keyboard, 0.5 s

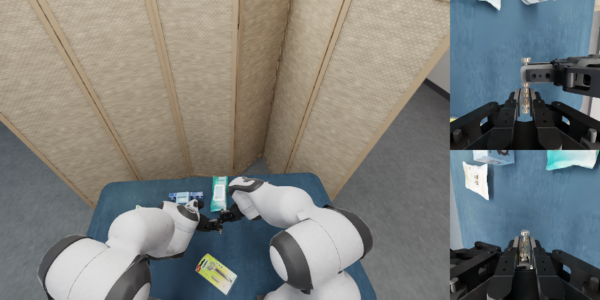R -26 994 430, -67 73 -10, 73 68 7, 12. L -42 997 393, 68 73 7, 73 -68 7, 11. Camera 1145, -1 74 67, 100 1 0

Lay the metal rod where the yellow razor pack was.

R> d10 r12 w1 l1 z22 L> a12 r7 s1 x11
